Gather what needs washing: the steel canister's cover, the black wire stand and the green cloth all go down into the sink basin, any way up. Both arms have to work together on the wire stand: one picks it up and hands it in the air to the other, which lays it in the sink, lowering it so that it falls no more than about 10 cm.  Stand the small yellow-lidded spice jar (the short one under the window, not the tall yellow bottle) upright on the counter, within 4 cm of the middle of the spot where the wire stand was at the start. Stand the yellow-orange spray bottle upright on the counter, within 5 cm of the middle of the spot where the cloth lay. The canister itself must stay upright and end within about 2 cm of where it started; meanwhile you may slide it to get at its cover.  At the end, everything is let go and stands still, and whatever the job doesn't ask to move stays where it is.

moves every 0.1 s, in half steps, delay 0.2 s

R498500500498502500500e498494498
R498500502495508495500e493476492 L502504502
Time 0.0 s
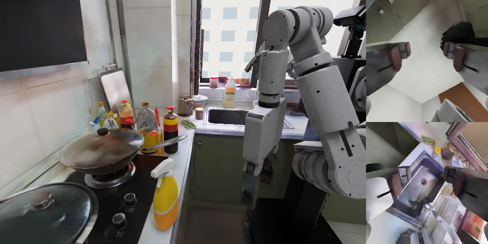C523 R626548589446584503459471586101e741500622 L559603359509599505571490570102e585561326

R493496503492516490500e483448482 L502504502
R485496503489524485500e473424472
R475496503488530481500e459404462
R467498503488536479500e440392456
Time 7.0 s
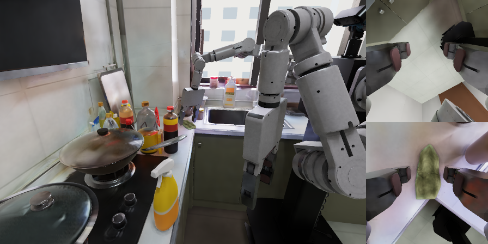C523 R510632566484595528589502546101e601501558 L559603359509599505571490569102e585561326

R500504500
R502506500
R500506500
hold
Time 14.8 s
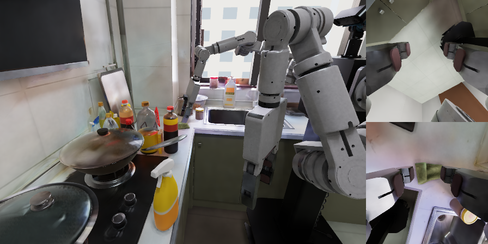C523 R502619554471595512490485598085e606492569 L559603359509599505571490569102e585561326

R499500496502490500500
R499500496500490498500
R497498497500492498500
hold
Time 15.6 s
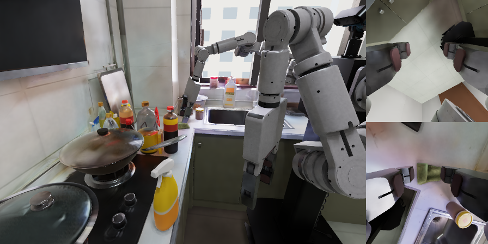C523 R501619553471595510480484597085e606493569 L559603359509599505571490569102e585561326

R502504500500500500492
R502504498
R500504500
R502506500
R502506500
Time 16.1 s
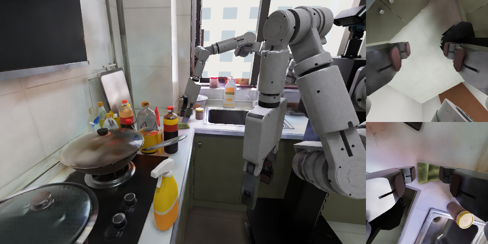C523 R501620552472595510479484596077e606493570 L559603359509599505571490569102e585561326

R502504498
R502504500
R502504500
R502506500
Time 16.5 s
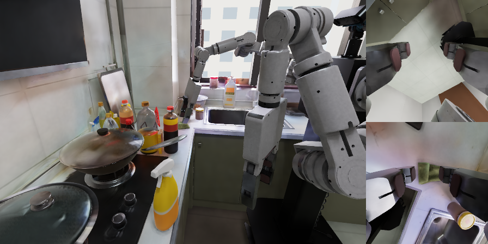C523 R502620552471595510479484596076e606493570 L559603359509599505571490569102e585561326

R502506498
R502504500
R502504500
R502506500
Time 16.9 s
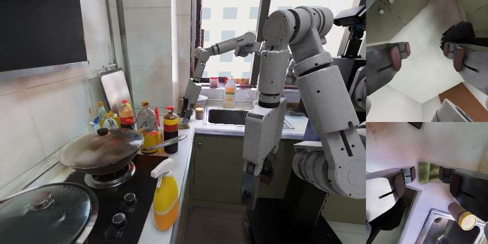C523 R502621552471595510479484596076e606493570 L559603359509599505571490569102e585561326

R502506500
R502504500
R502504500
R502504500
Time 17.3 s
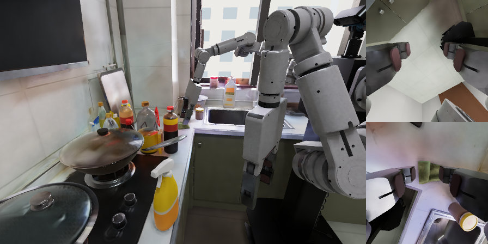C523 R502622552471595510479484596076e606493570 L559603359509599505571490569102e585561326

R502506500
R500506498
R502504500
R502504500
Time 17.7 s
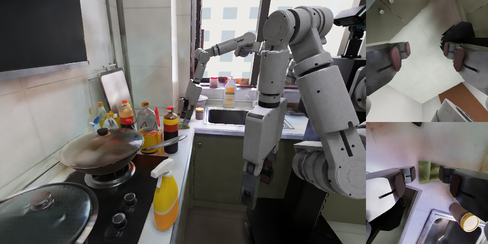C523 R502623552471595510479484596076e606493570 L559603359509599505571490569102e585561326

R502504500
R502506498
R502506498
R502504500
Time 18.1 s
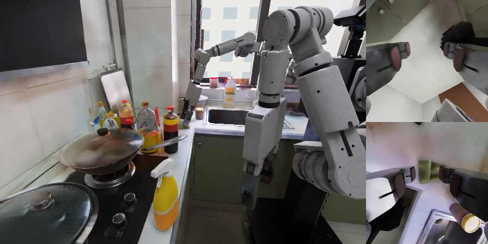C523 R503624552471595510479484596076e606493570 L559603359509599505571490569102e585561326

R502504500
R502504500
R502504500
R502506500
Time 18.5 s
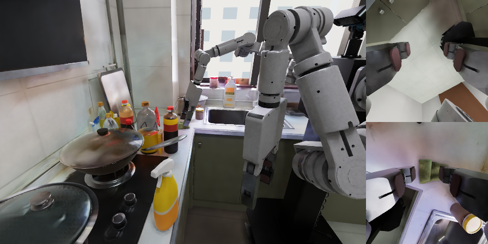C523 R503625552471595510479484596076e605493570 L559603359509599505571490569102e585561326

R502506500
hold
R500502500
R500504500
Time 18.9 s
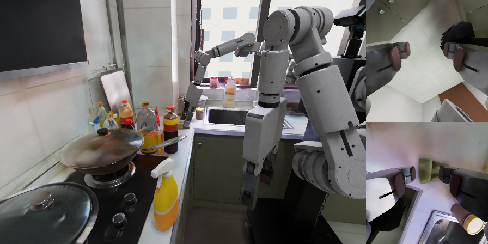C523 R503626552471595510479484596076e605494571 L559603359509599505571490569102e585561326

R500506500
R500506500
R500506500
R500506500
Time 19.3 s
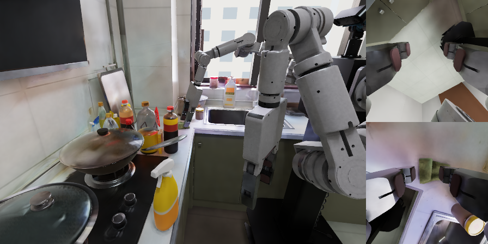C523 R503627552471595510479484596076e605494571 L559603359509599505571490569102e585561326

R500506500
R500504500
R500506500
R500506500
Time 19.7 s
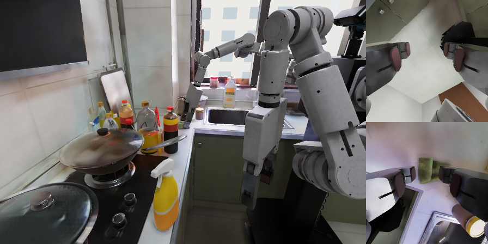C523 R503628552472595510479484596076e605494571 L559603359509599505571490569102e585561326

R502506500
R502504500
R500504500
R500506500
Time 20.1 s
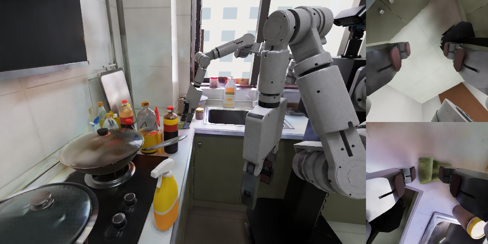C523 R503629552471595510479484596076e605495571 L559603359509599505571490569102e585561326

R500506500
R500504502
R500506500
R500506500
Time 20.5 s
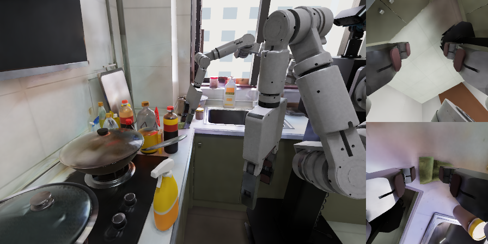C523 R504630552472595510479484597076e605495571 L559603359509599505571490569102e585561326

R500506500
R500504500
R502506500
R500506500
